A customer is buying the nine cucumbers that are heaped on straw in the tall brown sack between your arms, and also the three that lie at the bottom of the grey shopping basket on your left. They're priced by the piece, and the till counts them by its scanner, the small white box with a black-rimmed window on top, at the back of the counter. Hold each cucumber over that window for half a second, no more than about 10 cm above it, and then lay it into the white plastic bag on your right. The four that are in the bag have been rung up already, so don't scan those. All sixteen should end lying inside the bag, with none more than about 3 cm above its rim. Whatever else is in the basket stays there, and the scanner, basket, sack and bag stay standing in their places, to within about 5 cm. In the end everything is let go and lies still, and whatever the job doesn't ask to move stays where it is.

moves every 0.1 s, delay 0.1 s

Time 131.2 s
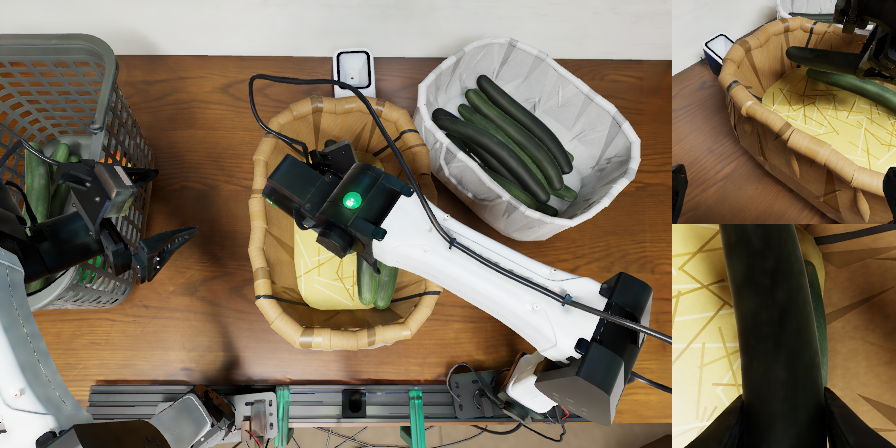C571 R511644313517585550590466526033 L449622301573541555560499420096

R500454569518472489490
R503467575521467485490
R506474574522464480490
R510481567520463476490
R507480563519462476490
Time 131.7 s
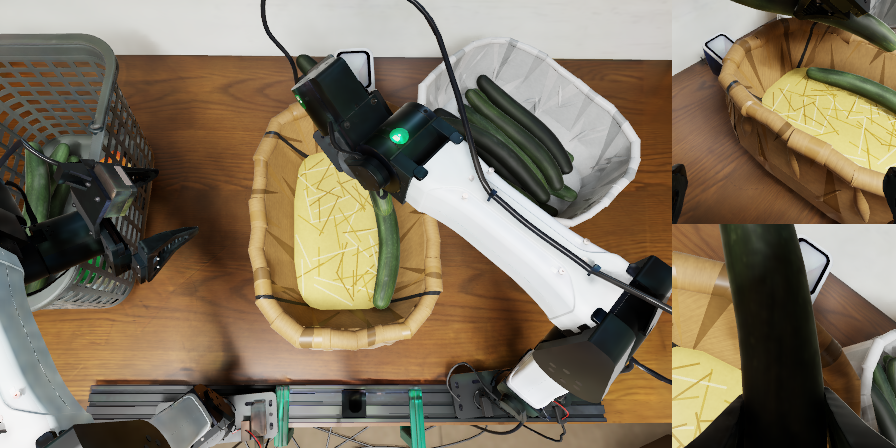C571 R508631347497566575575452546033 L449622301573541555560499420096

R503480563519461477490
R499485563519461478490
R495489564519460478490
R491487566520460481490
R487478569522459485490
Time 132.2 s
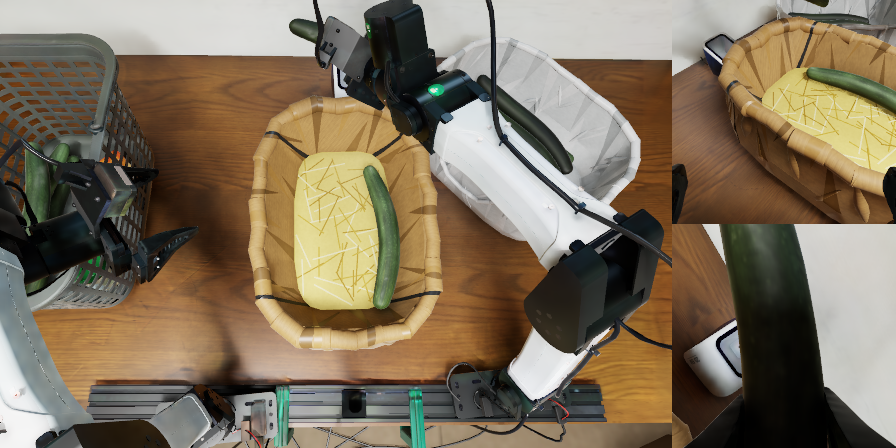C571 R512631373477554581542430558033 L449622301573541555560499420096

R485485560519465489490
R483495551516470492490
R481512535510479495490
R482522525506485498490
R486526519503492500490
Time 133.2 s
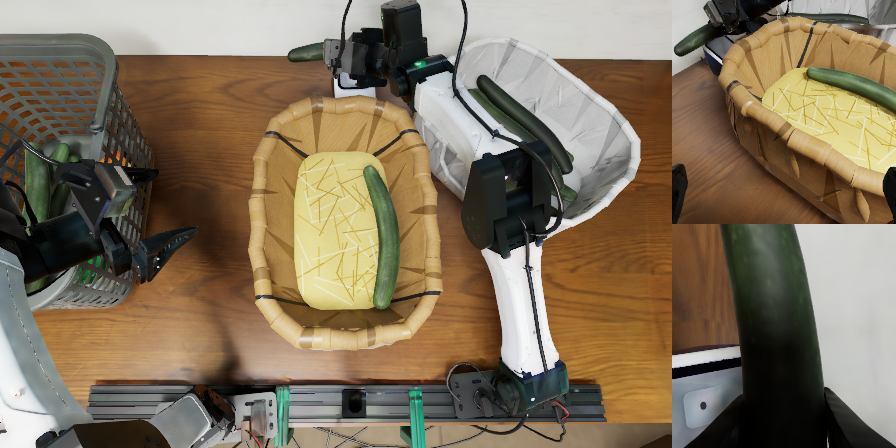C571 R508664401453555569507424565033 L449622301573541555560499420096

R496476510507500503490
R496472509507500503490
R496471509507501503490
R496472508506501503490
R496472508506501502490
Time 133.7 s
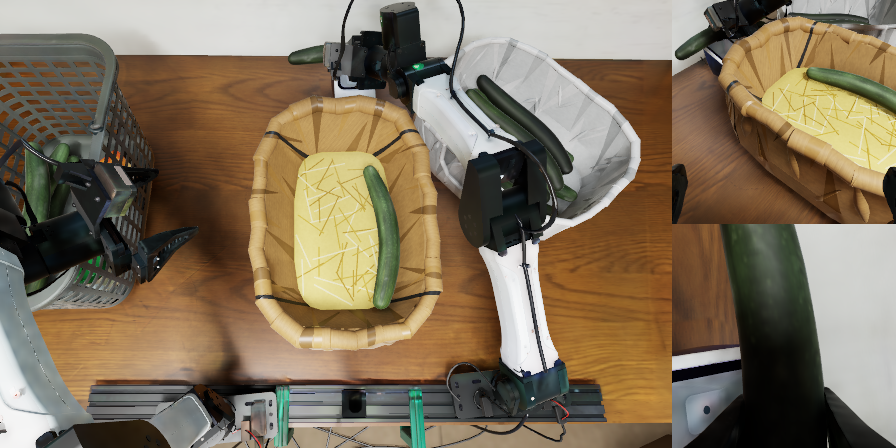C571 R507666402452555569507424565033 L449622301573541555560499420096

R497473508506501502490
R498478506505501502490
R499488502
R499492501
R499493501
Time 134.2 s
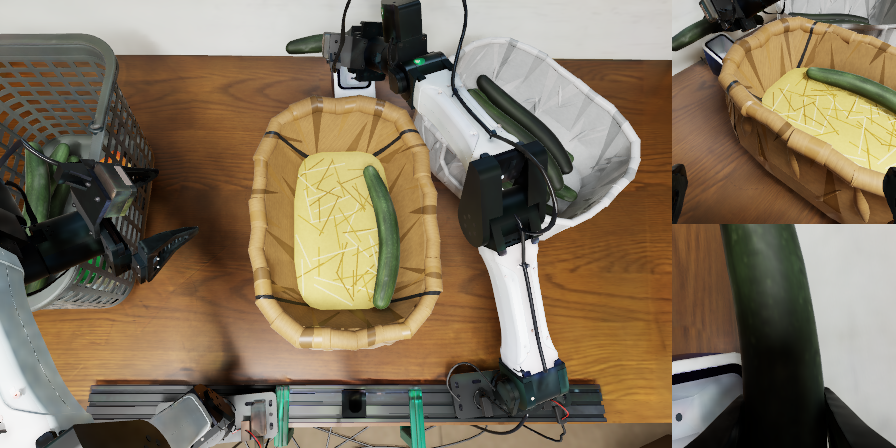C571 R507661404452551571508422561033 L449622301573541555560499420096

R501487500
R502480499503500501490
R506463496505499501490
R509447493506499502490
R519424488508500503490
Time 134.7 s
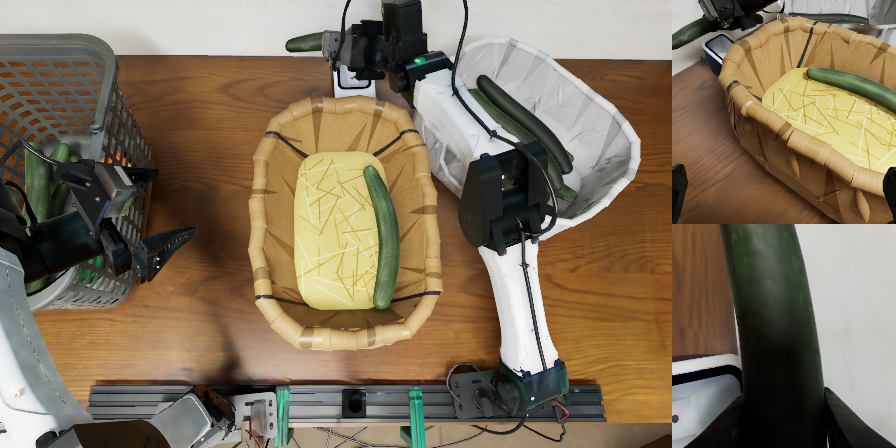C571 R507660404451550572509421561033 L449622301573541555560499420096

R528406483509500504490
R545413477504504505490
R559431473499507505490
R570466470491511506490
R575493471485514506490
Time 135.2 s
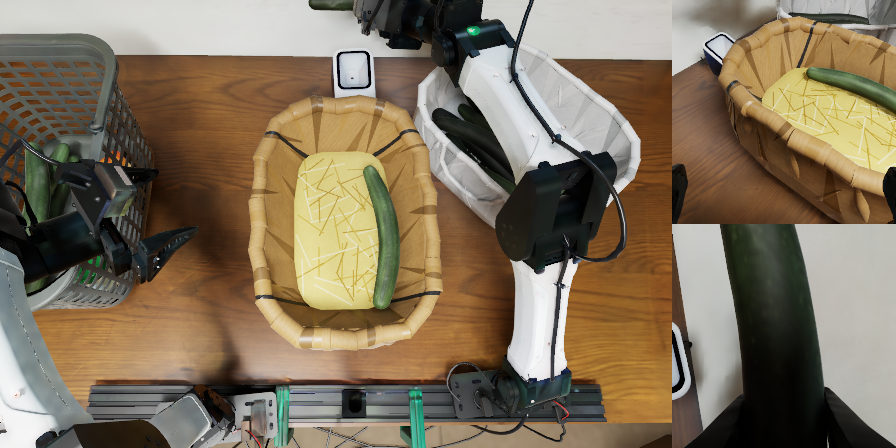C571 R526630399456544578519419556033 L449622301573541555560499420096

R574510470481516507490
R573513470480516508490
R571508470482516508490
R571502470483516508490
R570500469484517508490
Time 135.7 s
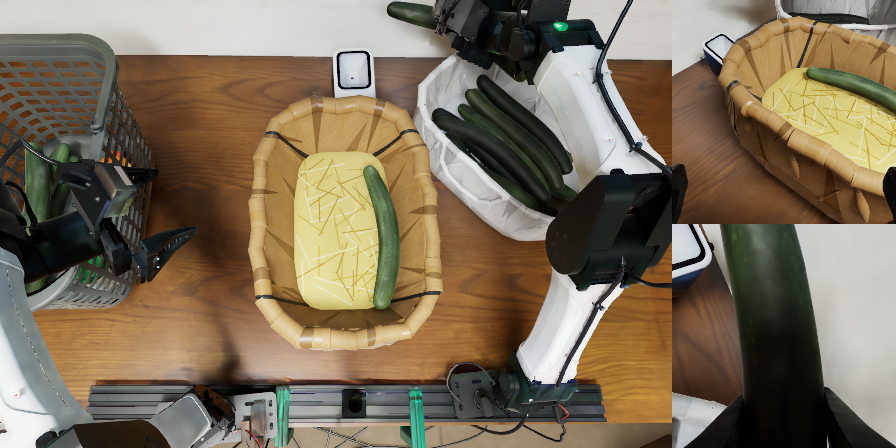C571 R557638391471562572538438569033 L449622301573541555560499420096

R569500470485516508490
R568498472486516508490
R568494475487516507490
R562508479488514507490
R556532483487512508490
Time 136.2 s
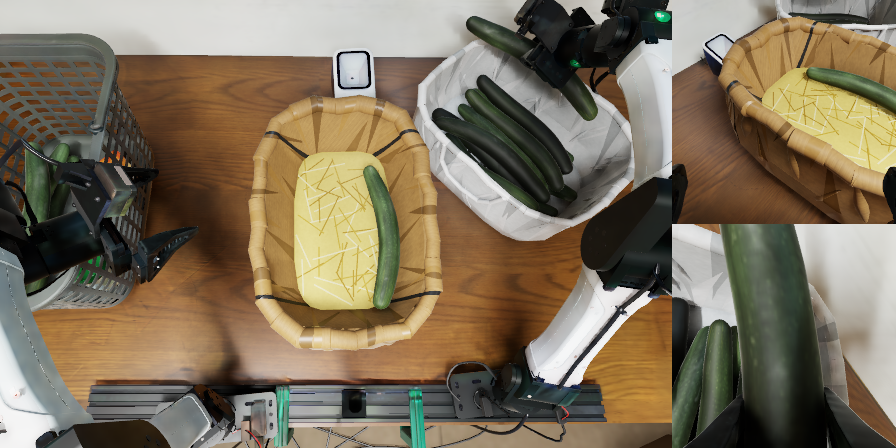C571 R592639379485577562562458566033 L449622301573541555560499420096

R536565487486507508490
R519581490487504508490
R502578491490500507490
R493571490491498507490
R490556490493498506490
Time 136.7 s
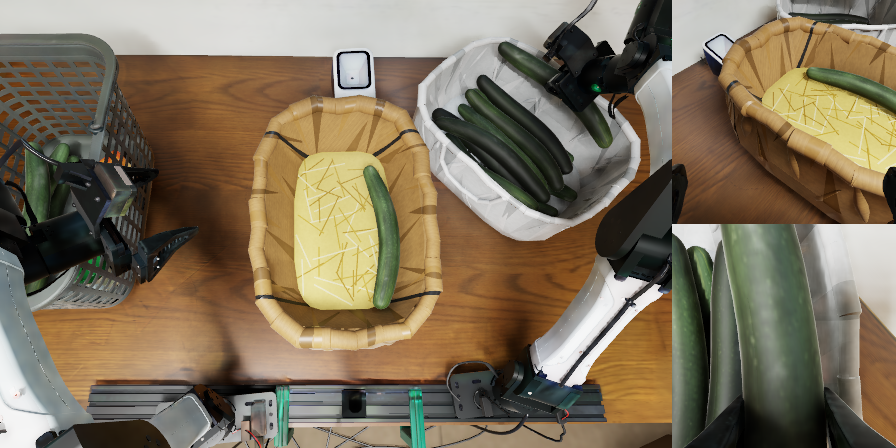C571 R605659377487582556569467564033 L449622301573541555560499420096

R491547490494498506490
R491541491495498505490
R491541491495498505490
R492544489494498505490
R492545489494498505490
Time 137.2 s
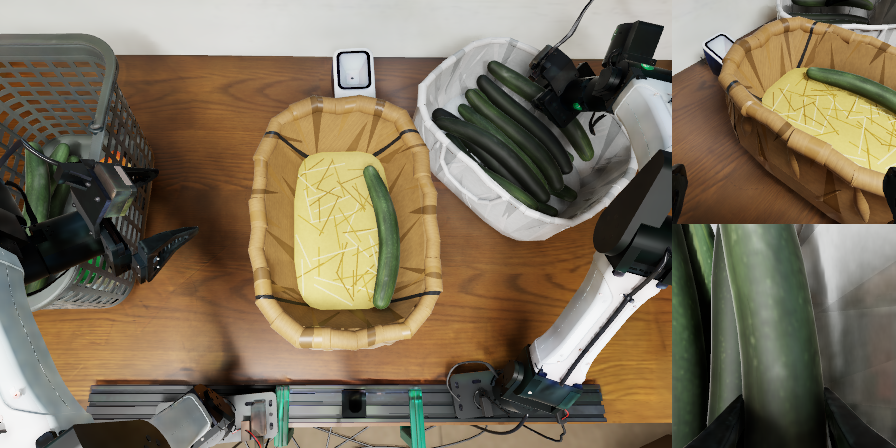C571 R604672378486582555570468565033 L449622301573541555560499420096

R492541488494498505490
R491537488494499504490
R492530488494499504490
R492529486493499504490
R492529486493499504490
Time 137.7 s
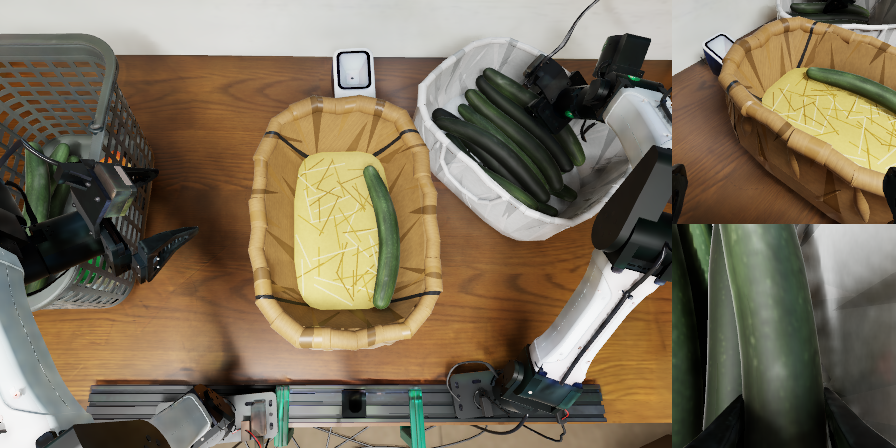C571 R604676378485581556570468564033 L449622301573541555560499420096

R492530486493499504490
R492530486493499504490
R492530486493499504490
R492530485493499504490
R492530485493499504490
R491530486492499504490
R491530486492498503490
R492529486493499503490
R496515493496499501514
R500501500500500500513
R500501500500500500511
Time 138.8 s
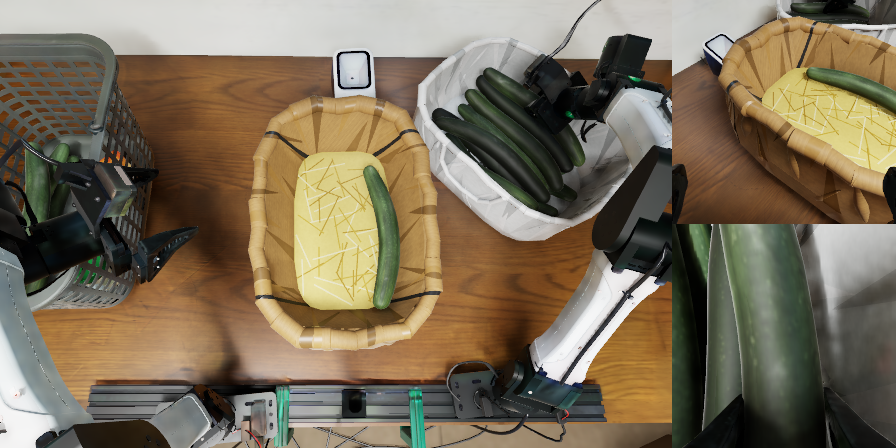C571 R605676379485581557570468564044 L449622301573541555560499420096

R498503498
R498497496
R498489495
R497467495497499500500
R497448496
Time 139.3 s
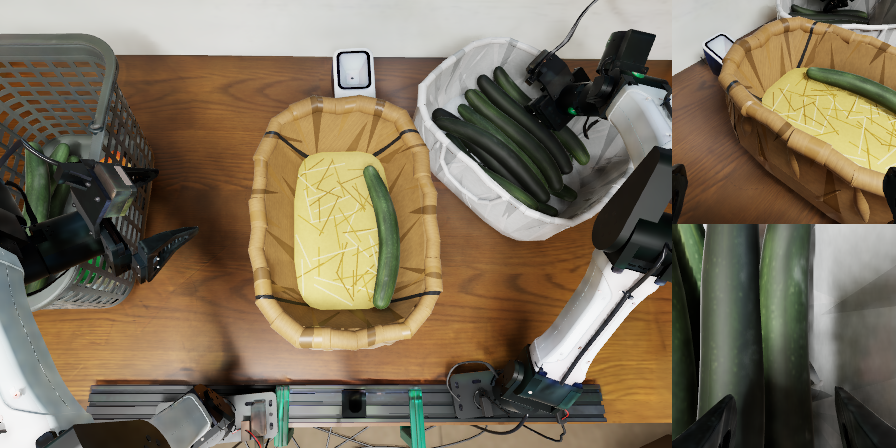C571 R604673379485581556570469564045 L449622301573541555560499420096

R492431493500500498500
R485426485500502498500
R472432471500506497500
R458439463502508496500
R446460450500510497500
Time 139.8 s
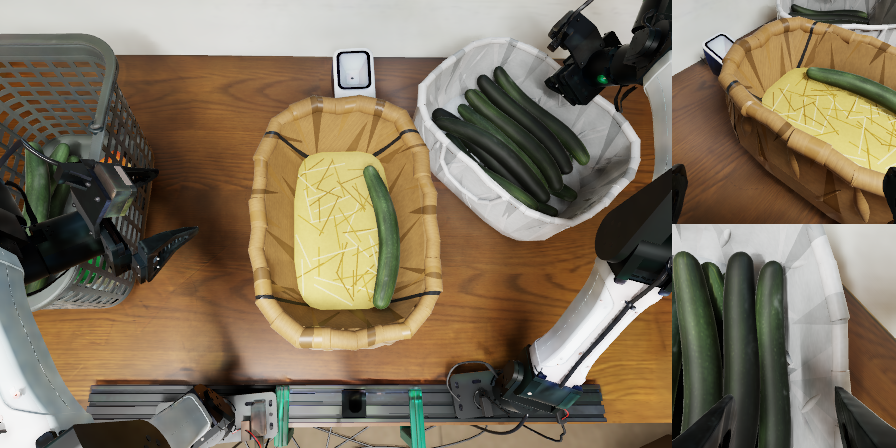C571 R598644373489581558572466561045 L449622301573541555560499420096

R443481442497513498500
R446497440496516499500
R449503440496518499500
R451503440497519498500
R453502440497520497500
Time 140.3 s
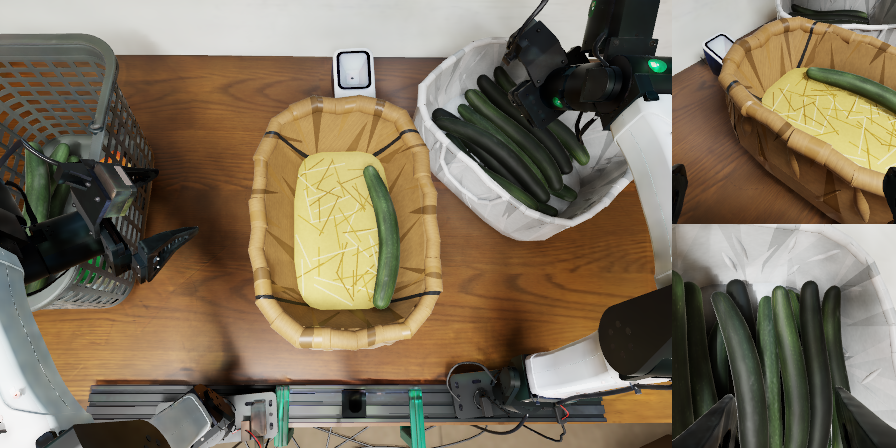C571 R572634351498580560578464551045 L449622301573541555560499420096

R454505440498521497500
R457509438498522496500
R460512438498523496500
R462512440499524495500
R463511443501525495500
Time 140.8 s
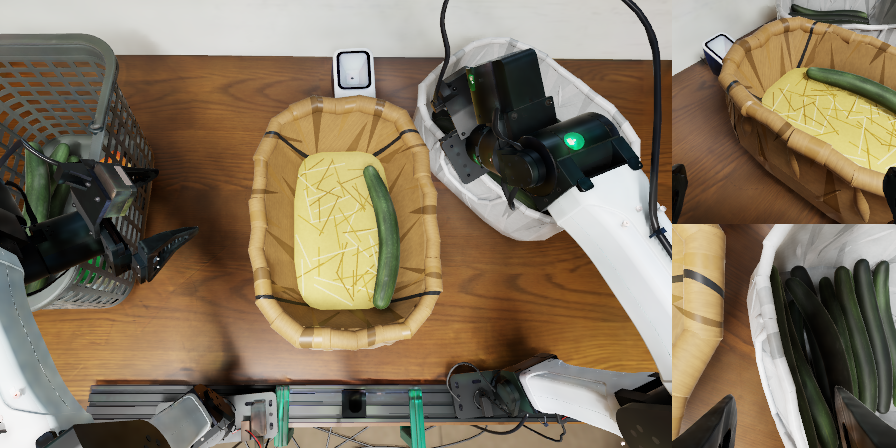C571 R548633330508581558583463541045 L449622301573541555560499420096

R463509445503525495500
R462511451506525496505
R459517456508526497505
R463529461508525497500
R465537465509525498500
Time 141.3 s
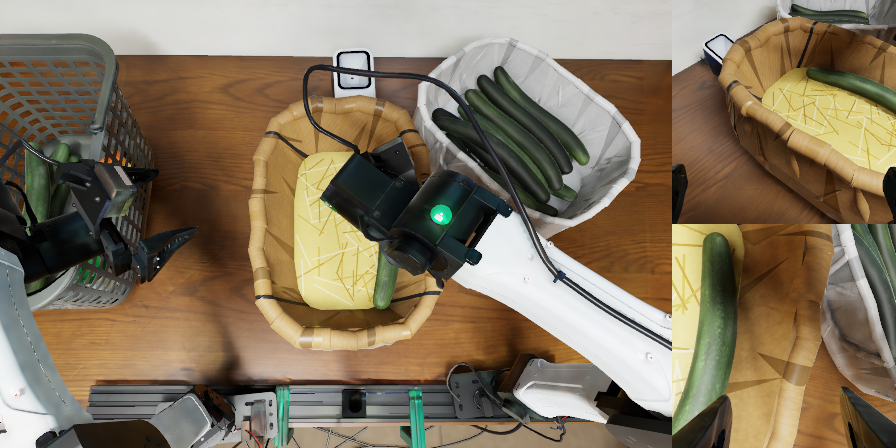C571 R525639303527581553587457522049 L449622301573541555560499420096

R475538474508521499500
R482536479508518499500
R493526487506513498500
R499520491505509496500
R504512495504505495500
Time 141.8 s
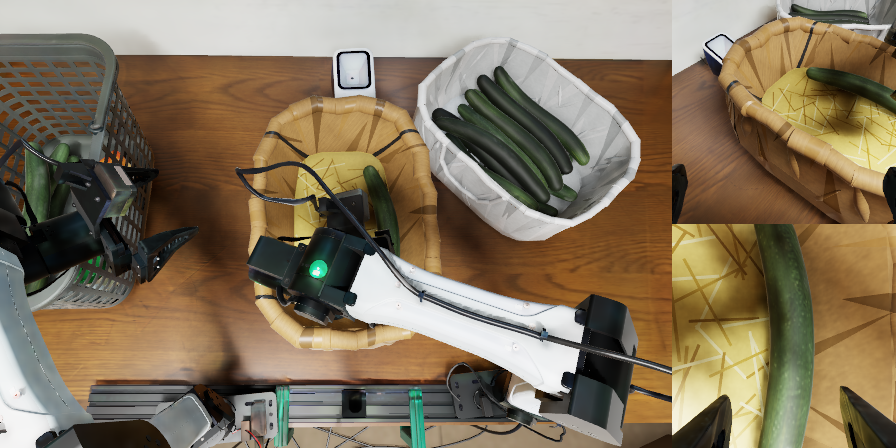C571 R515651295534579551591458503049 L449622301573541555560499420096

R506507497502502494500
R508505498502500493500
R508505499501499492500
R508505499501499492500
R508505499501499492500
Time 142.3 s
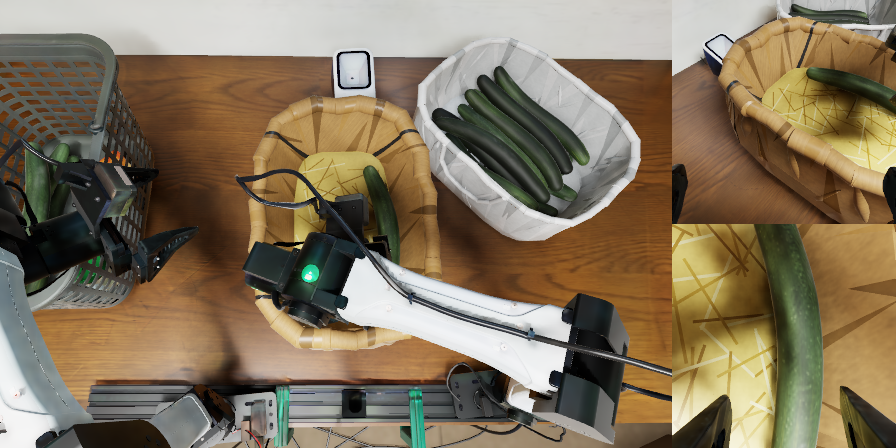C571 R515652294536578551591460498049 L449622301573541555560499420096

R506505499501499494500
R505504499500499495500
R505503498500499496500
R504503499
R502502499
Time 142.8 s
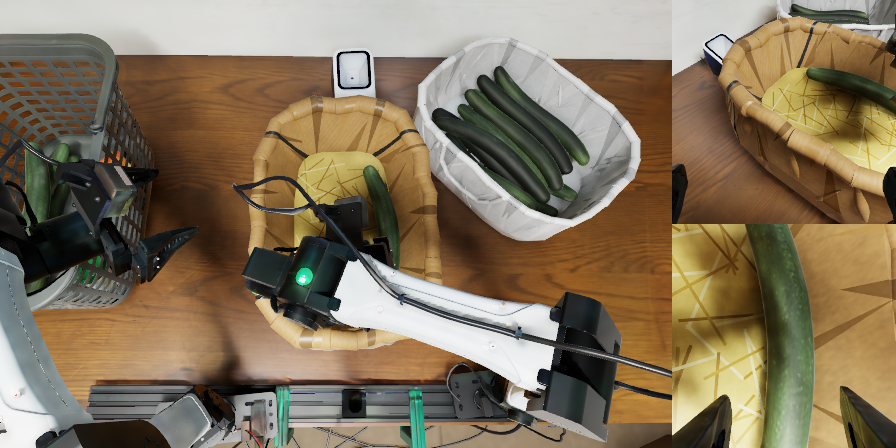C571 R516653294539576552589455499049 L449622301573541555560499420096

hold
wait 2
R504506506
R506512512499498500500
R510518519499497500500
R513518523
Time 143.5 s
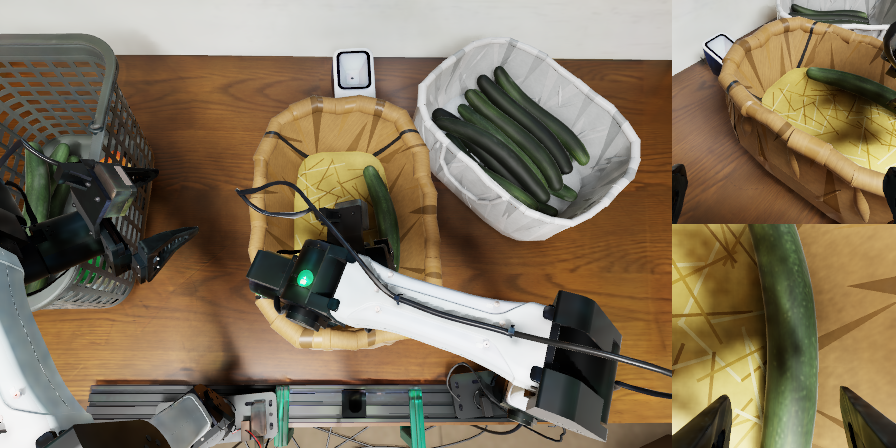C571 R517658296540575552588453500049 L449622301573541555560499420096

R512510519
R509504515
R506502513501498502500
R507503513501498503500
R507501512501499503500
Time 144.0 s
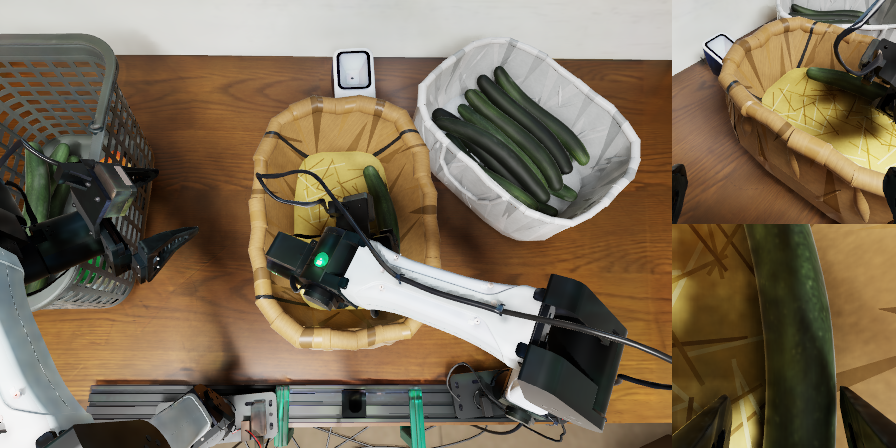C571 R521666301541575552587451503049 L449622301573541555560499420096

R505496509502499503500
R504496508502500503500
R504498508501500503500
R505500509500500503500
R504500507500501503500
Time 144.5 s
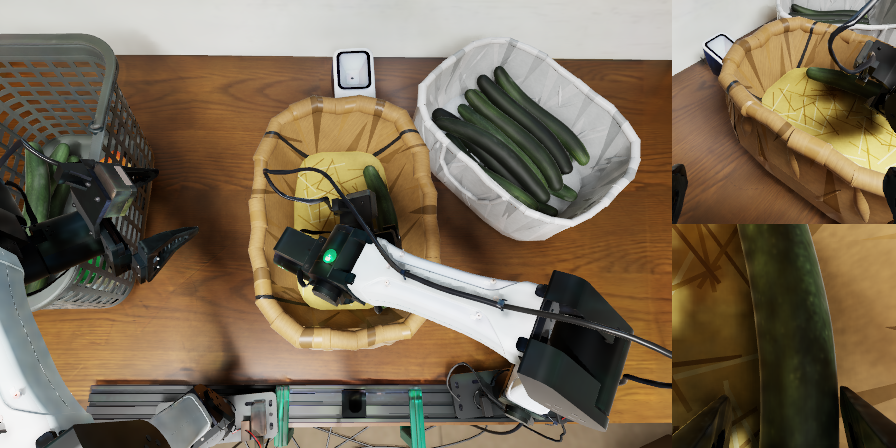C571 R522666303540574554587451503049 L449622301573541555560499420096

R505502506
R505505506499501503500
R505506506498501503500
R505506503497501502500
R505506501496501502500
